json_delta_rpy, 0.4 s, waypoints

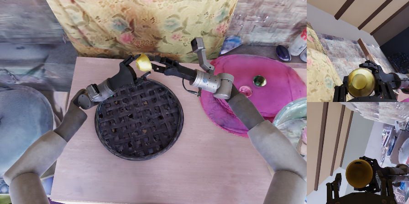R 552 24 343, 12 94 32, 30 27 -91, 71. L 535 61 349, 18 -75 63, -76 -52 -40, 54. Camera 123 6 948, 43 2 -90, 5 -100 0

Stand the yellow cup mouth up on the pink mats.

{"right": {"position": {"x": -4.7, "y": 27.2, "z": 5.4}, "rotation": {"roll": -0.2, "pitch": -0.1, "yaw": 0.1}, "grip": 0.91}, "left": {"position": {"x": 0.1, "y": 0.1, "z": 0.0}, "grip": 0.68}}
